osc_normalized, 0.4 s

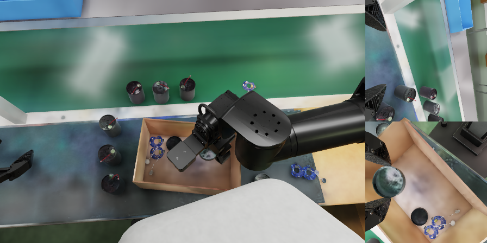R 333 -60 177, 0 0 -100, 79 62 0, 58. L 371 463 218, 75 -26 -60, -35 -94 -2, 92. Camera 148 28 861, 38 -2 -93, -7 -100 0

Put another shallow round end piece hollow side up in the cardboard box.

[0.000, -0.004, -0.138, 0.000, 0.000, 0.000, -0.11, 0.000, 0.000, 0.000, 0.000, 0.000, 0.000, -1.00]
